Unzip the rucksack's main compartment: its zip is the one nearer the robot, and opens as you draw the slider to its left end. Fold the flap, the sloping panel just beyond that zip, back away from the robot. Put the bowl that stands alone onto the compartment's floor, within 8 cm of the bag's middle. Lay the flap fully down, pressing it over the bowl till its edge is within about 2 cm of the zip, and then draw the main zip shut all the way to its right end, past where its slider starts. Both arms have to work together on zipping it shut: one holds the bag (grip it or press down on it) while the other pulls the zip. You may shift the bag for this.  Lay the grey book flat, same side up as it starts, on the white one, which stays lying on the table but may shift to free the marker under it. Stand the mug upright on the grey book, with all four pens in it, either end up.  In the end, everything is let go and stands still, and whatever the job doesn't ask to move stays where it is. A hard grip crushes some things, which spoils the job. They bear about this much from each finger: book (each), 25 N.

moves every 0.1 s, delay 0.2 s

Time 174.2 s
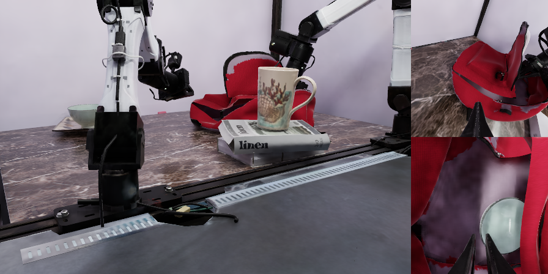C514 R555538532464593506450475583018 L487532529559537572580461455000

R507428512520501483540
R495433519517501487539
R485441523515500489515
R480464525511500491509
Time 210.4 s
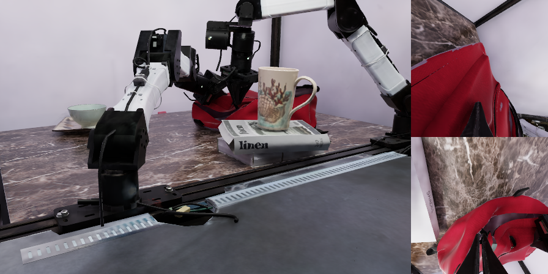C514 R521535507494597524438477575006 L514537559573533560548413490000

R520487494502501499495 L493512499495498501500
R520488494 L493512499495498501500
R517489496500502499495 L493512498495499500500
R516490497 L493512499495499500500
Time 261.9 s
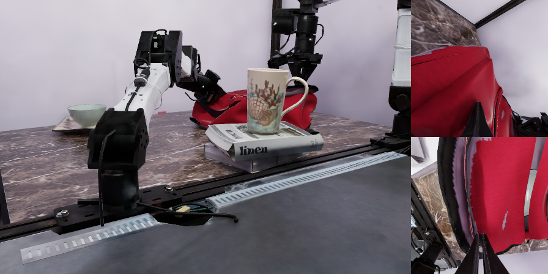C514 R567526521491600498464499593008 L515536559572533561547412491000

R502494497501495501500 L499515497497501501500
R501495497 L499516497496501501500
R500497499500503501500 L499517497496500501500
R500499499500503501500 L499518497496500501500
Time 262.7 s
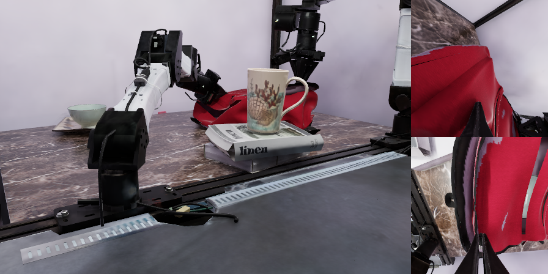C514 R568524520491600499456497590008 L515536559573532561547412491000

R504501504499494500500 L498517497496500502500
R508501508500486500500 L498515497496500502500
R511501513500484500500 L498515497496500502500
R513501516500484500500 L498516497496500502500
R511501517499487500500 L498516497495500501500
R509502516499490500500 L497516497495500501500
R507502514499492500500 L496516497495500501500
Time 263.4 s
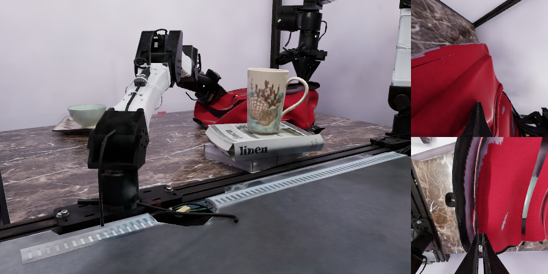C514 R572524525491600498448497585008 L516536559573532561547412490000

R504502510500493500500 L496516497495500501500
R503503510500495500500 L496516497495500501500
R503503511500496500500 L497516497495500501500
R504503514500496500500 L497516497495500501500
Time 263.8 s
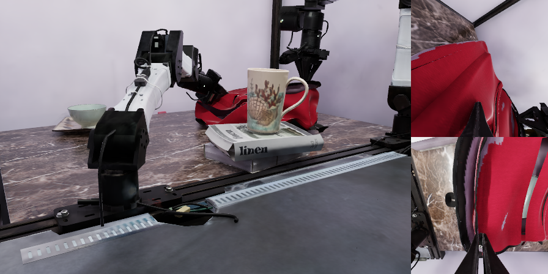C514 R573524527491600498445497584008 L516536559573532561547412490000

R504503515500496500500 L497516497495500501500
R503503514500497500500 L497516497495500501500
R502504511 L497516497495500501500
R501504510 L497516497495500501500
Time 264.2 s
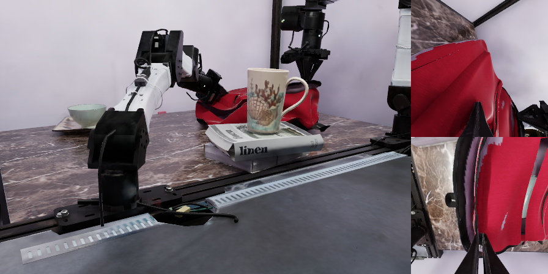C514 R574523528490599497443497582008 L516536559573532560547412490000

R500505509 L496516497495500501500
R500505509 L496516497495500501500
R500505509 L497517497495500501500
R500505508 L497517497495500501500
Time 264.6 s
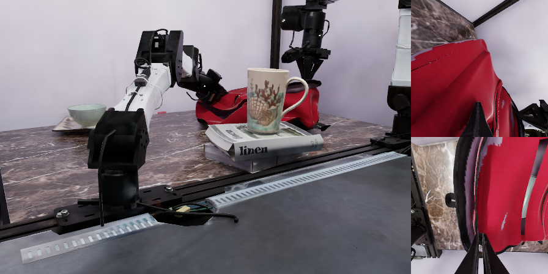C514 R575523529490599497443497582008 L517536559573532560547412490000

R499505506 L497517497495500501500
R498505505 L496516497495500501500
R497504504 L497516497495500501500
R497503504 L497516497495500501500
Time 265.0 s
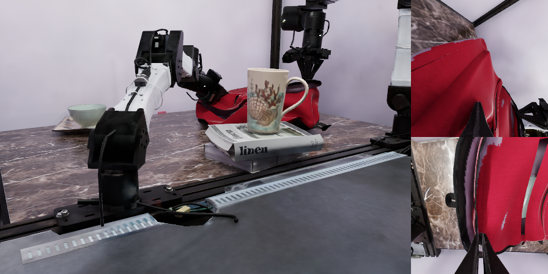C514 R575524530491600496441498581008 L517536559573532560547412490000

R496501503 L496515497495500501500
R496500503 L496515497495500501500
R496500503 L496515497495500501500
R496500503 L496514497495500501500
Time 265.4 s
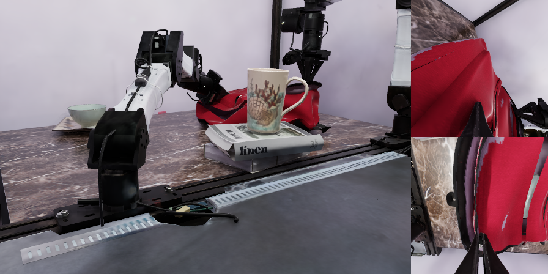C514 R576524530493600496442499581008 L517536559573532560547412490000

R496500503 L496515497495500501500
R497500502 L496515497495500501500
R497500502 L496515497495500501500
R497500502 L496515497495500501500
R497500502 L496515497495500501500
R497500502 L496515497495500501500
R497500502 L496515497495500501500
R497500502 L496515497495500501500
R497500502 L496515497495500501500
R497500501 L496515497495500501500
R497500501 L496515497495500501500
R498500501501500501509 L496515497495500501500
R498500501 L496515497495500501500
R498500501 L496515497495500501500
L496514497496500501500
L497513497496500501500
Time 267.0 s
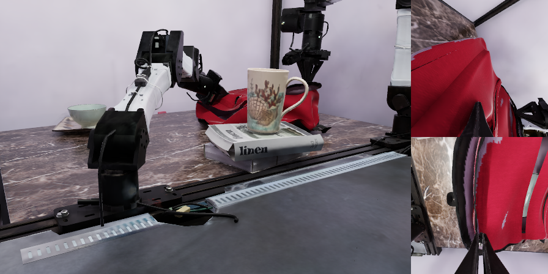C514 R576524530493600497442498582008 L516537559572533561547412491000

L497512497496500501500
L497510498497500500500
R501500501498497501500 L497511497497500500500
R503500503496494501500 L497511497497500500500
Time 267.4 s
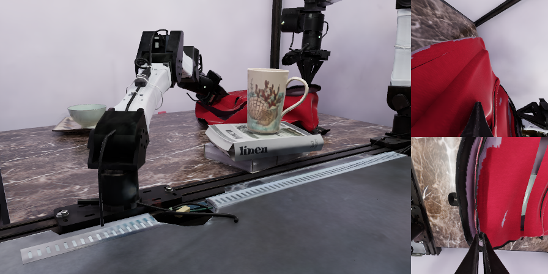C514 R576524531492600497442498581008 L516537559572533561548412491000

R504500504495492501500 L497510498497500500500
R506501504495490501500 L497510498497500501500
R506501503495491500500 L497509498497501501500
R507501502496492499500 L498510497496501501500
R507501503496494498500 L497512497496501501500
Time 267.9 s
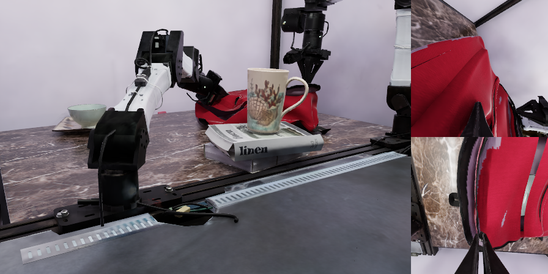C514 R576524533490599495439498579008 L516537559572533561548412491000

R508501503497496498500 L498512497496501500500
R507501501497496498500 L498512497496501500500
R507501498497497497500 L498512496496501500500
R506502497497497497500 L498512496497501500500
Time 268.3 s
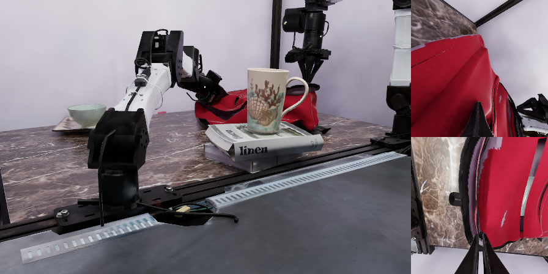C514 R577524535489599494437498577008 L516537559572534561548413492000

R506502497497498497500 L498512496497501500500
R506502497497498497500 L498510497497501500500
R506502497497498497500 L498509497497501500500
R506502497497498497500 L498509497497501500500
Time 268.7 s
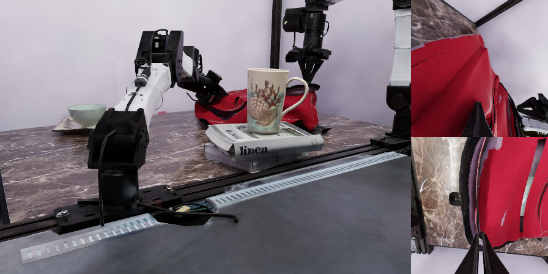C514 R577524535489599494436498577008 L516537559572533561548413492000

R505502496497499497500 L498510497497501500500
R505502496497499497500 L498510497497501500500
R505502496498500498500 L498511497497501500500
R505502496 L498510497497501500500
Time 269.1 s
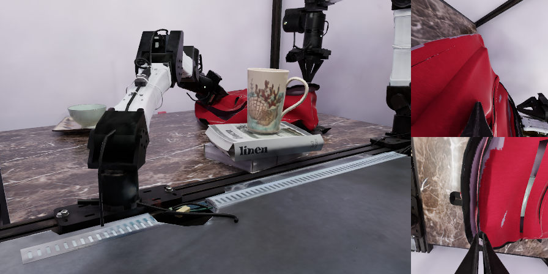C514 R577524535490599493434499575008 L516537559572534561548413492000

R504502497 L498511497497501500500
R504502497 L498510497497501500500
R504502498 L498510497497501500500
R503502498 L498510497497501500500
R503502498 L498511497497501500500
R503502498 L498511497497501500500
R503502498 L498511497497501500500
R503502498 L498510497497501500500
R503502498 L498510497497501500500
R503502498 L498510497497501500500
R503501497 L498510497497501500500
R503501497 L498511497497501500500
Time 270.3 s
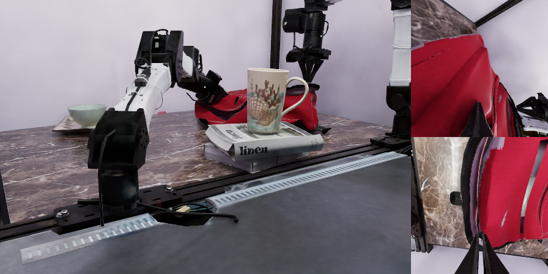C514 R577524535490599492435499576008 L516537559572534561548413492000

R503500497 L498511497497501500500
R503500497 L498511497497501500500
R503499497 L498510497497501500500
R502499497 L498510497497501500500
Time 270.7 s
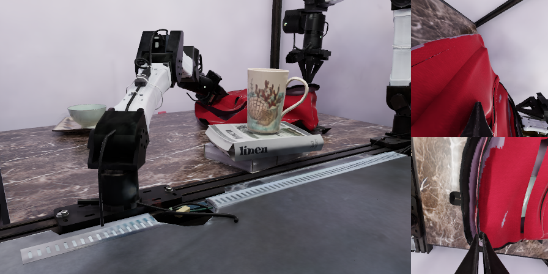C514 R577524535490599492435499576008 L516537559572534561548413492000

R503495500498504502524 L498501494495502502500
R503492504498508506524 L498493492494502503500
R501492505499508507516 L503480489500506508500
R494491505501506508500 L509467487509509511500
R488492502501502507500 L508467490510509509500
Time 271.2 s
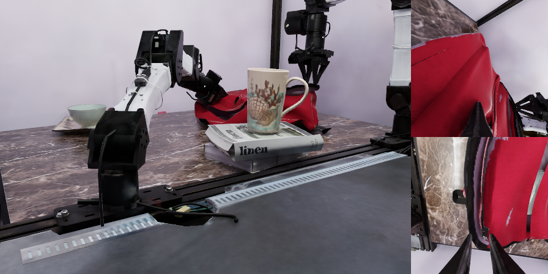C514 R581524536491599491438502579031 L516537558571537560550414495000

R487494502500501507500 L517465483514512510500
R487495503500501507500 L528464476516516512500
R487495503501501507500 L537464467517520515500
R487495503501501506500 L544466462518523517500
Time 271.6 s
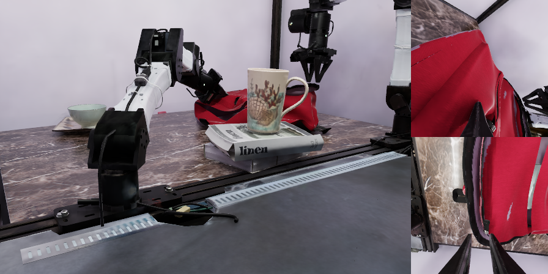C514 R581523535489599490439501580031 L516537555569543558561423485000

R489496505502501505500 L550466458517526517500
R491496505502501504500 L554466454516527517500
R493496505503500503500 L557464455517527515500
R495496505502500502500 L557461457518527514500
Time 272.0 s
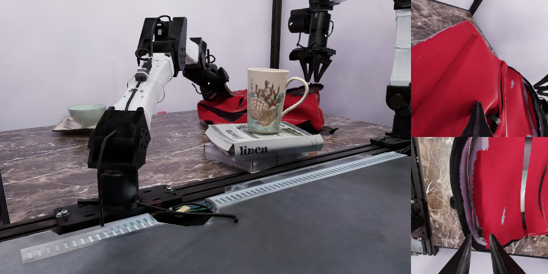C514 R580523535487599489440501580031 L522537548568551552571436469000

R497497503 L554457466520523510500
R499498502 L551453475522519505500
R500501500 L544461482518514498500
L540470487514510493500
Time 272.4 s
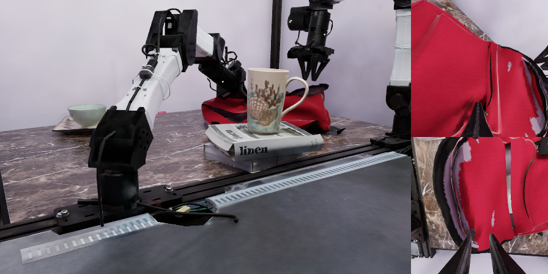C514 R579522536485598491441498580031 L534537539569558544572451451000

L532477490510508491500
L527483491507507492500
L525488489504507493500
L524492487501506494500
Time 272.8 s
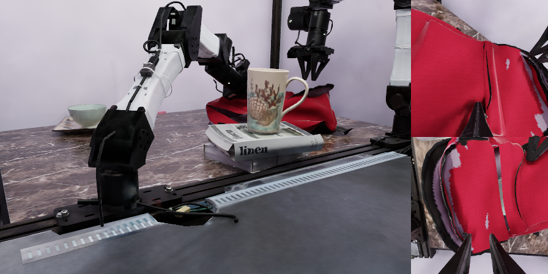C514 R579522536485598491441498580031 L537537538571554546570455445000

L524491487501506495500
L524492487500506495500
L523495486500506495500
L523498485499506496500
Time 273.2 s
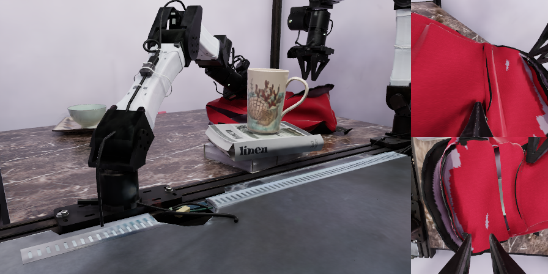C514 R579522536485598491441498580031 L537537538571553547570455444000

L523501485498506496500
L522504484497506497500
L522504484497507497500
L522504484497506497500
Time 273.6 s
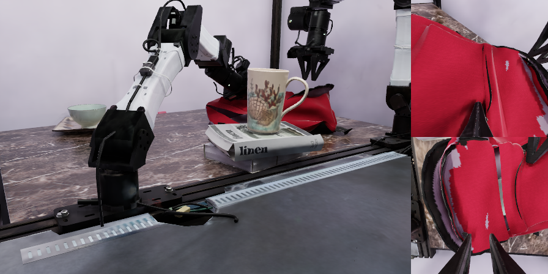C514 R579522536485598491441498580032 L537537538571552547570455444000

L522504484497506497500
L522504484497506497500
L522504484497506497500
L522504484497506497500
L522504484497506497500
L522504483496506497500
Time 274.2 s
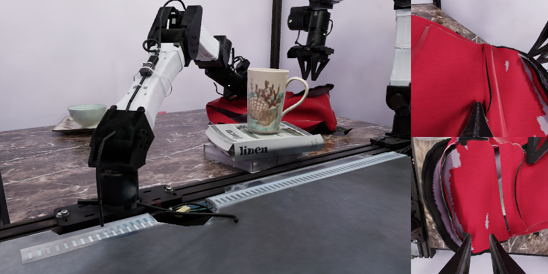C514 R579522536485598491441498580031 L538537538571552547569455444000

L521504483496506497500
L522504483496506497500
L521504483496506497500
L521504483496506497500
L521504483496506497500
L521504483496506497500
R500500500 L500500500500500500500
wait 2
L502502497
L502503497
R507495495498499501500 L499499489492501502500
R513490490496497503500 L496494480486501504500
R516490491497499503500 L497481485490501503500
R517489491498501504500 L501467492497501500500
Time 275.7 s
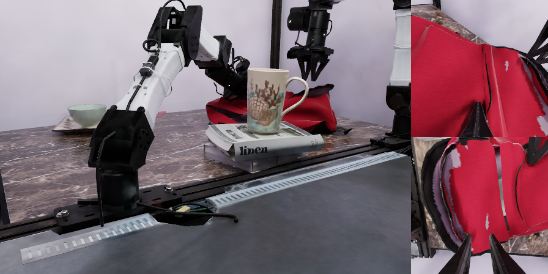C514 R579522536485598491440499580032 L537537538571553546570455445000

R517490493499504504500 L505453502505501497500
R513492493499503503500 L507448507510502495500
R515496493499505503500 L508447509511502494500
R518499492498506502500 L509446510513502494500
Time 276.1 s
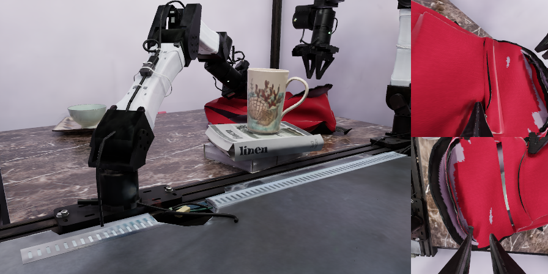C514 R583520535483598491441497581032 L536537535568561541573453450000

R516499493498506502500 L522439507515501490500
R509496496500504503500 L535432504517499486500
R503495497500502503500 L534433504517499486500
R502497497499502503500 L533433503517501487500
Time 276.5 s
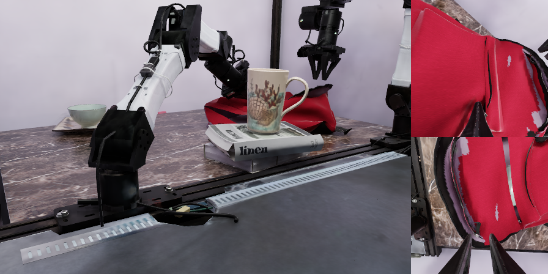C514 R586521534484598491444498583032 L536537535567561542573452452000

R502496497499502503500 L530434504516503488500
R502496497499502503500 L538434494515505488500
R501496498499502503500 L537434494515505488500
R501497498 L535434495515505488500
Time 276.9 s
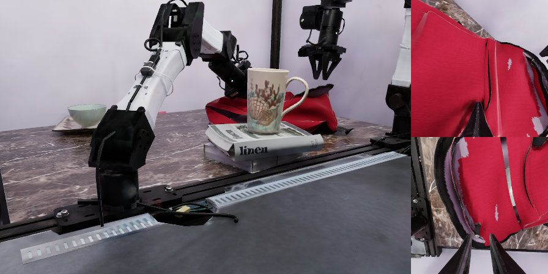C514 R587521533483598491444498583032 L538537535565561545575452455000

L533434495514506488500
L529434497514506488500
L538434489513507487500
L537434489513507487500
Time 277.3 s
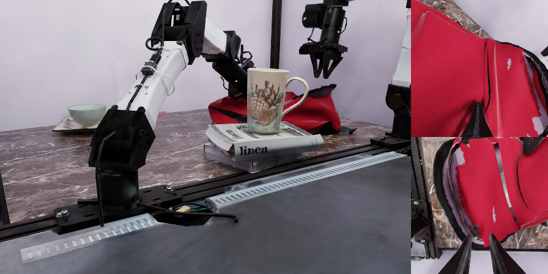C514 R587520533480598491445497584032 L540537534565561546576452455000

L535435491514507487500
L538438485513508489500
L539442480512509490500
L538443479511509490500
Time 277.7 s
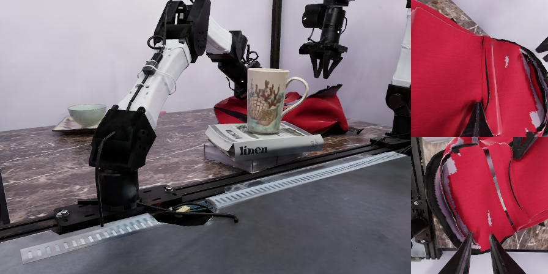C514 R587520533480598491445497584032 L546537530567560543574451454000

L533443485511508490500
L526442493512507489500
L520445505517505487500
L519447513522504484500
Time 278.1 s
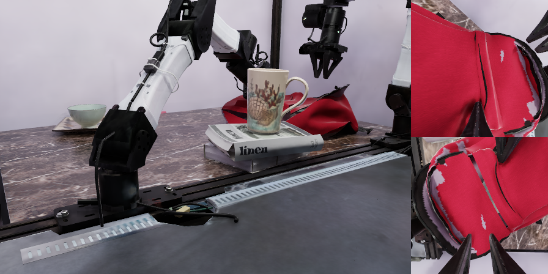C514 R587520533480598491445497584032 L552537524569561539572451451000

L518460512520504485500
L516471510516504487500
L513479507512503490500
L510485504509503493500
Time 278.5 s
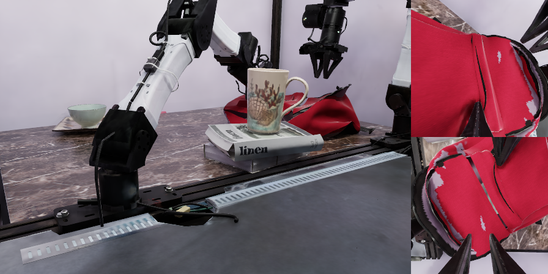C514 R587520533480598490445497584032 L554537525572555542569450447000

L508490502506502495500
L507494501504502496500
L506497500503502497500
L505499500502502497500
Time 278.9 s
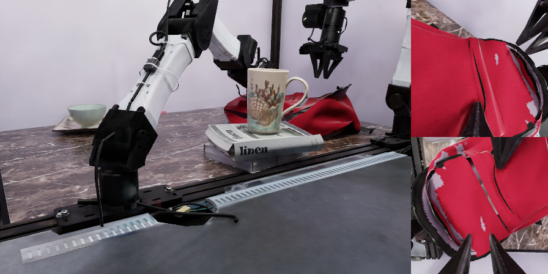C514 R587520533480598490445497584032 L555537526574551544567451444000

L505502499502502497500
L505505499501502498500
L504508498
L504510497
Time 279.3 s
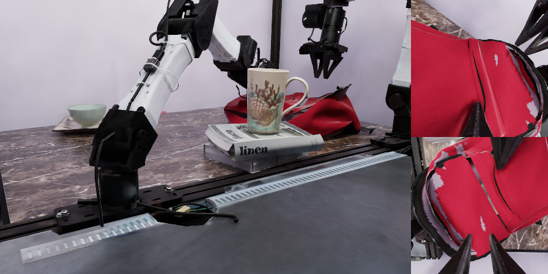C514 R587520533480598490445497584032 L555537526575549544566451443000

L504510497
L503510497
L503510497
L503510496
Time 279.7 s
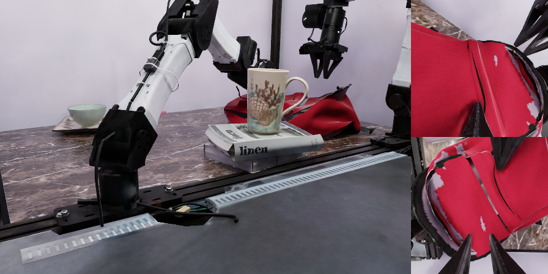C514 R587520533480598490445497584032 L555537526575548545566451443000

L503510496
L503510496
L503510496
L503510496
L503510496
L503510496
L503510496
L503510496
L503510496
L503505496
L503499496
L503494497
L502489497
L502483497
L503478497
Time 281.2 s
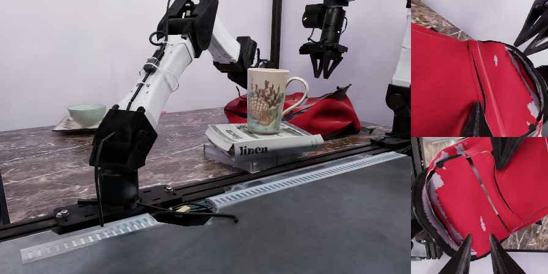C514 R587520533480598490445497584032 L555537526575549545566451443000

L503473498
L503467500502501498500
L504467501504501497500
L504467502505501496500
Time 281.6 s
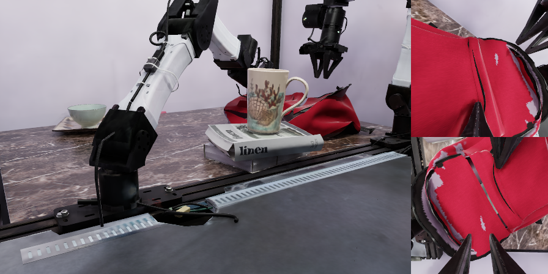C514 R587520533480598490445497584032 L554537525574553542567450445000

L504467503506501496500
L505467503506501496500
L505467503506501496500
L505467503506501496500
L505468503506501495500
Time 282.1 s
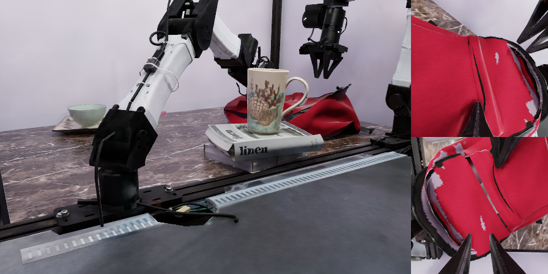C514 R587520533481598490445497584032 L554537525573554542568450446000

L505468503506501495500
L505470503506501495500
L505470503506501495500
L505471504506501495500
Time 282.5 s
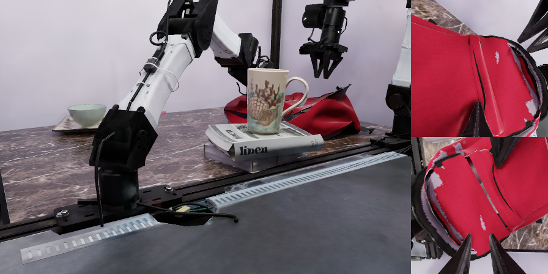C514 R587520533481598490445497584032 L554537524573555541568450447000

L505472505507501495500
L504474507507501495500
L502477508507501496500
L500481509506500496500
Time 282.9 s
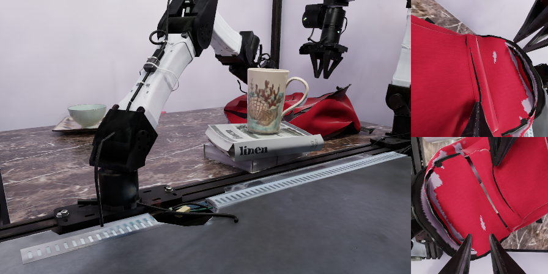C514 R587520533481598490445497584032 L555535523574554540567449446000

L499489507505500498500
L498496506503499499500
L497501504
L497503503
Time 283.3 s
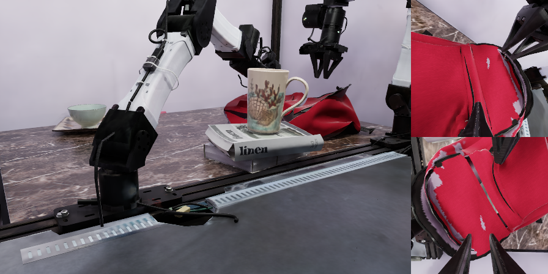C514 R587520533481598490445497584032 L557529524576550542565450443000

L497504501
L498505500
L498505500
L498505500
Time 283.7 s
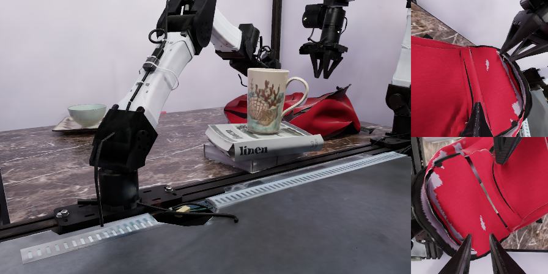C514 R587520533481598490445497584032 L557529525576549543565450442000

L498505500
L498505500
L498505500
L498505500
L492497490494502503500
L485489480489503504500
L480475479491505503500
L480457482496506500500
L484453488500506498500
R491503500502506498491 L480457490502506497500
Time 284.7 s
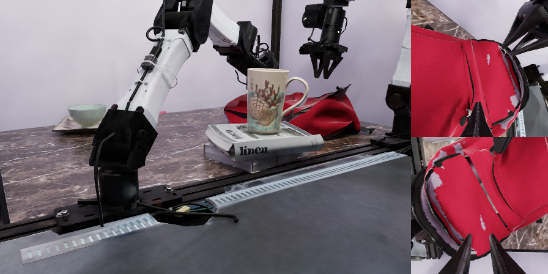C514 R587520533481598490445497584032 L551524521575554538565448445000

R482506499504511497491 L475465490502507497500
R476508500506515496482 L470473490501507498500
R471510494507515496484 L463481490500506499500
R469510492508516495487 L460489489498506499500
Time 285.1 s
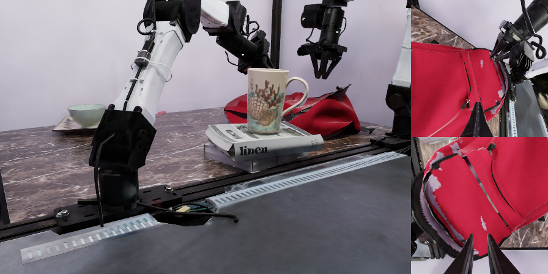C514 R585521531484598492451499587019 L545512521577550539563449441000

R470509489509516495491 L462495487496506500500
R467510489508510497500 L461496487496505500500
R465511490507505500500 L461496487495504500500
R463511491506501501500 L461495487495504500500
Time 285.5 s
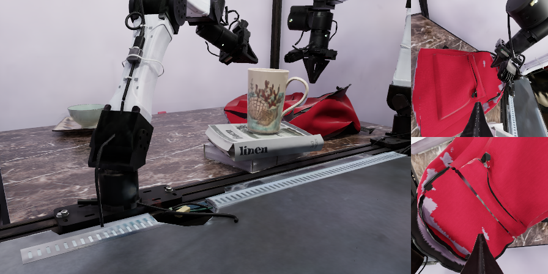C514 R577524526490600499460497591000 L531507521578549539562450440000

R466514495505497503500 L461492490496503499500
R470516499504494505500 L460491492497502499500
R473516503504493507500 L460489494497501499500
R479512503503494506500 L474490493498502498500
